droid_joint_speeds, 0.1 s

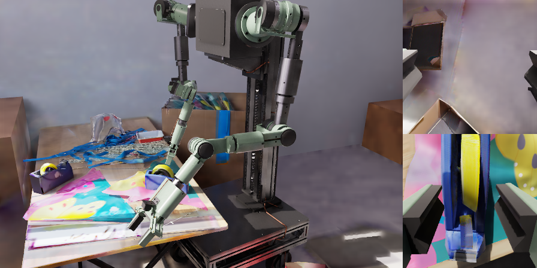R joints 101 -112 -127 -85 -24 95 82, 295 -99 159, 30 -17 -94, -50 -86 -1, 43. L joints 79 97 -94 -81 9 45 -16, 668 460 208, 72 0 -69, -1 -100 -1, 75. Torso joints 643. Base. Camera 961 1353 869, -47 -81 -34, -86 50 0

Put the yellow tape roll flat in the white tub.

[0.06, 0.02, 0.08, 0.11, 0.07, -0.04, 0.00, 0.42, 0.00, 0.00, 0.00, 0.00, 0.00, 0.00, 0.00, 0.00, 0.000, 0.000, 0.000, 0.00]
